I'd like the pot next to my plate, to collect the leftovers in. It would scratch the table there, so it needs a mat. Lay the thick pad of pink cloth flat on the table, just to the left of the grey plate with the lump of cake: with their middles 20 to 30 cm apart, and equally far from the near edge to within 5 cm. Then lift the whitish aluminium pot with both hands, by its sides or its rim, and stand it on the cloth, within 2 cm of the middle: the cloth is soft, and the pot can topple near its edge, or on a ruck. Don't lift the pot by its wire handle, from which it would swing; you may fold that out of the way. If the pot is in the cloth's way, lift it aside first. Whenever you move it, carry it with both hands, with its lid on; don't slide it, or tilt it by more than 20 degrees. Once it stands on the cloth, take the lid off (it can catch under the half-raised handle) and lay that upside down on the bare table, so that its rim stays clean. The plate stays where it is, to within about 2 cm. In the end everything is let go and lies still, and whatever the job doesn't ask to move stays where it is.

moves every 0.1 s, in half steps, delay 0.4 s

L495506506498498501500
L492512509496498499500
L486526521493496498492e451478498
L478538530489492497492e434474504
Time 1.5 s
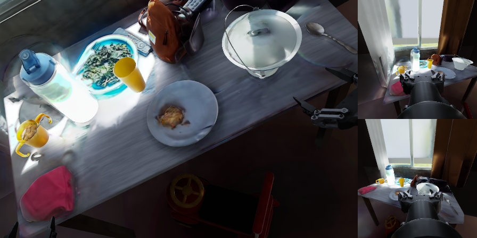C560 R526648337442529576579496561090e594660199 L375651278495527596600499506090e419658128

L480552531484492496488
L478548536486490496492
L476546539486490496489e435492533
L476544539486492496492e424480532
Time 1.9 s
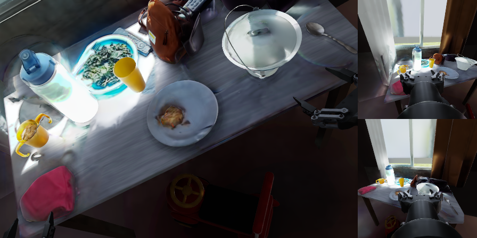C560 R526648337442529576579496561090e594660199 L371656281490532594599498511084e412657130

L476548537485492498489
L474550537487490498492
L476550537487492498489
L476550537486492496492e428470545
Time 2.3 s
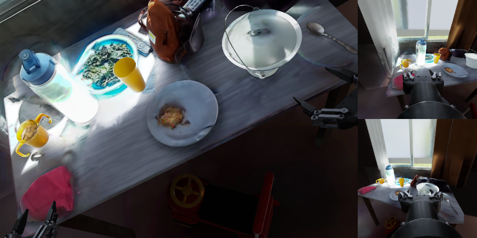C560 R526648337442529576579496561090e594660199 L366666288484542589598497519071e400656136

L474548537484490496489e430470551
L471548536485490498492
L474548537487492498489
L472548538486490496492e452482561
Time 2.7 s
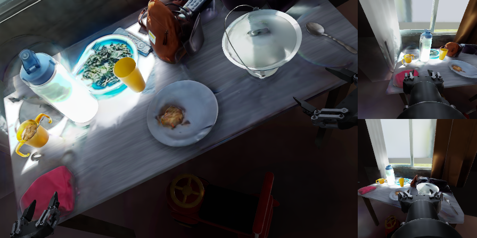C560 R526648337442529576579496561090e594660199 L361676295479551583596496526058e388654145

L469548537485490498489e451478565
L469546537485490500492
L484528522491494499495
L489524520495496497494e476482530
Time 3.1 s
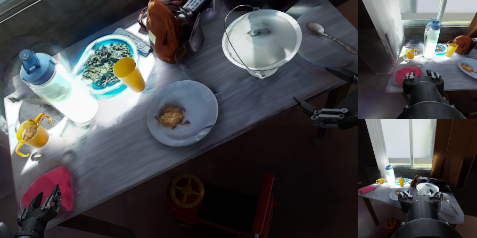C560 R526648337442529576579496561090e594660199 L355686302474560576594497534045e378651157

L485530519493496498495e474478531
L483532518492496500500
L488526514
L495522512e483480514
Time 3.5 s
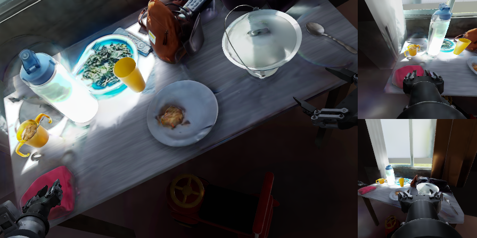C560 R526648337442529576579496561090e594660199 L351692307471565570592498539036e372650167

L496520508e476468510
L493516504
L497516505
L497508505e484476509
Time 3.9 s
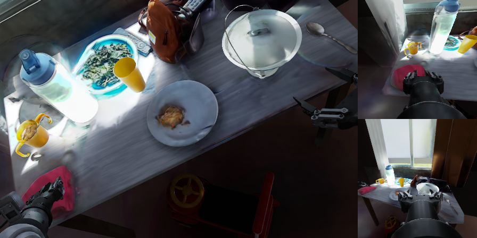C560 R526648337442529576579496561090e594660199 L349698311471568568591499541033e370648171

L497510505e478468511
L492510502
L497512503
L497504503
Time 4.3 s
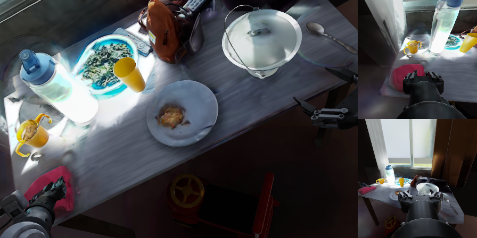C560 R526648337442529576579496561090e594660199 L349701312471568567591499541033e367644173

Le491486505
Le491486505
hold
hold
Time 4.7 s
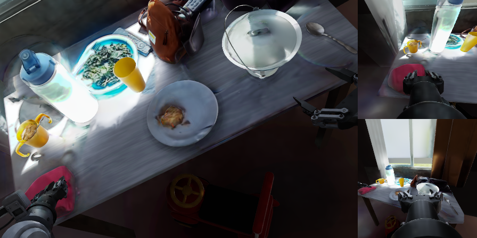C560 R526648337442529576579496561090e594660199 L348702312470568567591500541033e365641174

hold
hold
L497506499
L495510497
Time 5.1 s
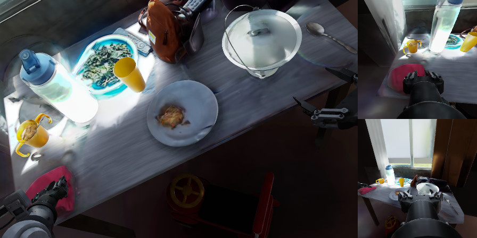C560 R526648337442529576579496561090e594660199 L348702312470568567591500541033e364640174

L495512497
L497514497e489482505
L497516499e487478506
L497512499
L500512500
L500512500
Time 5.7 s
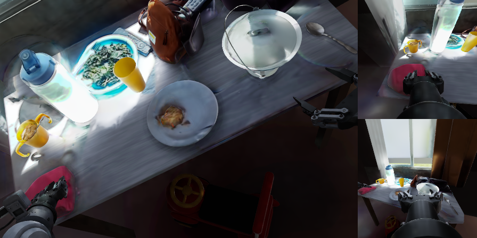C560 R526648337442529576579496561090e594660199 L347704312470568567591499541033e364639174

L502512499
L504514501e494490506
L504518499e494490508
L503516497
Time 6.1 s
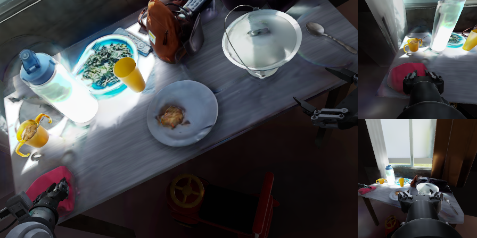C560 R526648337442529576579496561090e594660199 L346706312470568567591500541033e362637175

L500500500
L500500500
hold
hold
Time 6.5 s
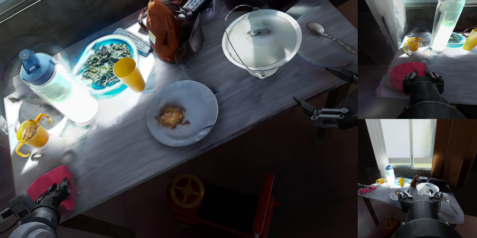C560 R526648337442529576579496561090e594660199 L346708312470567568591500541033e362636176

L500504500500500500467
L502506499502500499467
L504508499500500500479
L503508497498500501485
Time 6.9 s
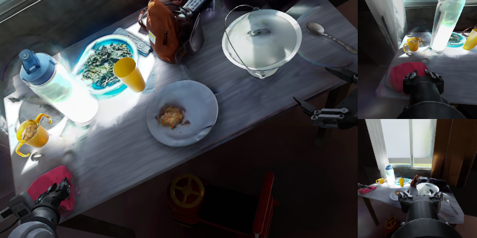C560 R526648337442529576579496561090e594660199 L346708312470568567591500541033e362636176

L503506497500500500485
L503504497500500500485
L503506497
L503504497
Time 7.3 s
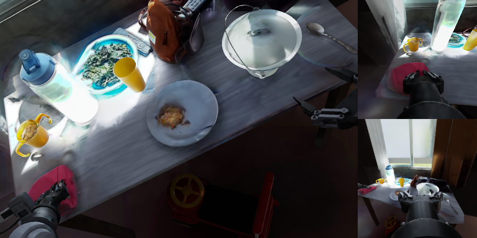C560 R526648337442529576579496561090e594660199 L346708313469567568591500541016e362636176

L503504497
L502504499
L502504499
hold
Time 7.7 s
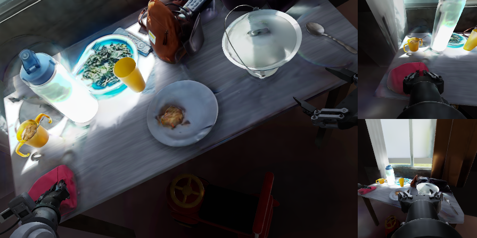C560 R526648337442529576579496561090e594660199 L346708312469567568591500541016e362636176

hold
hold
hold
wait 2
L503496501
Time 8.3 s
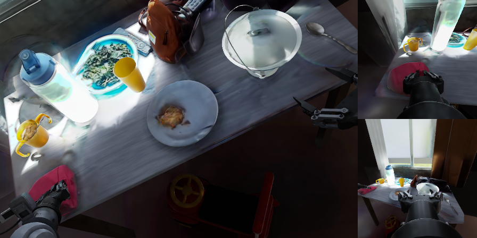C560 R526648337442529576579496561090e594660199 L346708312469567568591500541016e362637176

L508490504
L518482511
L529474520
L542472533
L548472540e502512535
L555478544e504514541
L555480544
L560484544
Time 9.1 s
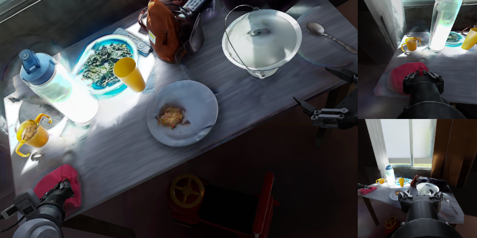C560 R526648337442529576579496561090e594660199 L352707314469568566591501542016e363639179

L557484543
L557482543
L555482544e511514551
L555484544e512510553
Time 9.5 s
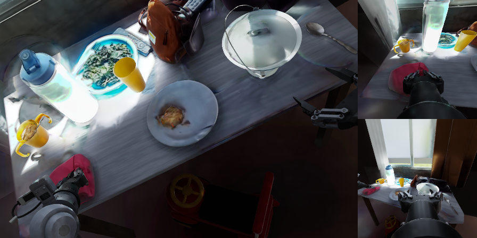C560 R526648337442529576579496561090e594660199 L364705322469568567591501541016e365644187

L551484543
L553486542
L553486542
L550488539
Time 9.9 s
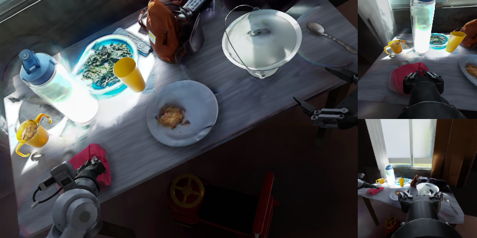C560 R526648337442529576579496561090e594660199 L376705329469568567591501541016e369649197

L540490534e512498545
L522490525e499488532
L515492521
L515498521
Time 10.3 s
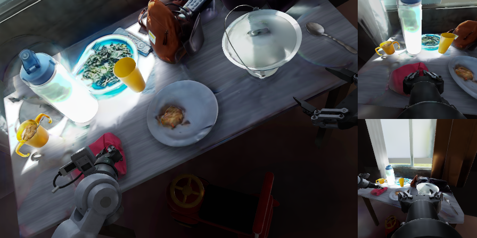C560 R526648337442529576579496561090e594660199 L388704336470568567591500541016e373653207

L516498518
L506494513
L502492514e496488514
L502494514e494486514
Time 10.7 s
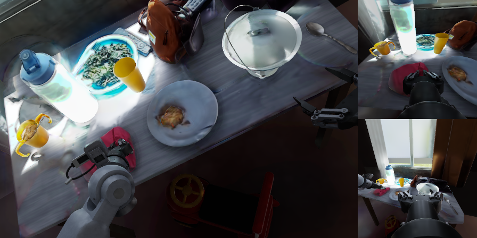C560 R526648337442529576579496561090e594660199 L394706340470568567591500541016e376653212

L504494511
L505498511
L504496511
L501496510
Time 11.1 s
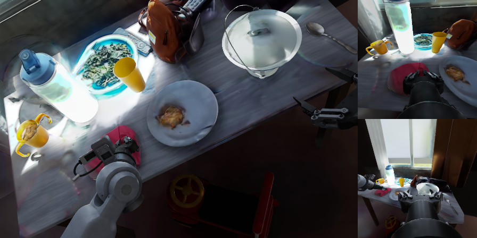C560 R526648337442529576579496561090e594660199 L396707342470568567591500541016e377653215

L499494509
L498492507
L495490506
L495490506
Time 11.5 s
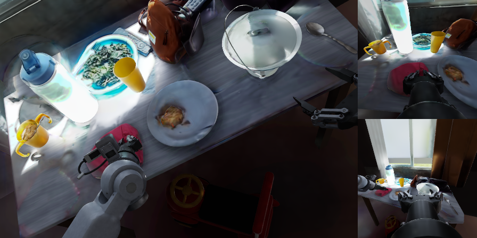C560 R526648337442529576579496561090e594660199 L398708343470568567591500541016e378653217

L495490506
L495490506
L495492504
L497494503
L497496503
L498496501
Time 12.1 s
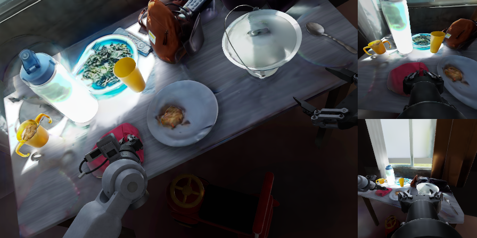C560 R526648337442529576579496561090e594660199 L398708343470567567591500541016e378653217

hold
hold
hold
hold
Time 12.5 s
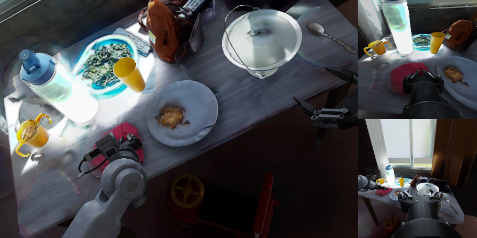C560 R526648337442529576579496561090e594660199 L398707343469567568591500541016e378653217

R502504508497502503475
R505508515492502507475
R507514523488502510464e530482524 L498496501500500500514
R511514528487504512477e540472527 L498492501500500500508
R513524527485504511472 L502472499499502498512
R513522529485504511482 L508456498499502498506
